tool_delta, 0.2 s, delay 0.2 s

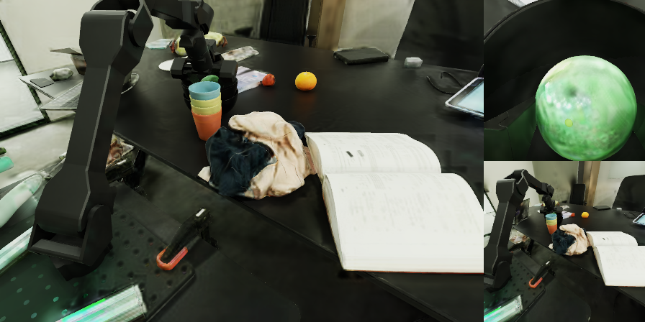R -105 290 790, 10 86 50, 98 1 -22, 66. Camera 374, -1 59 81, 100 2 0

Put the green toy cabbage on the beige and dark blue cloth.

R521506463499504501494
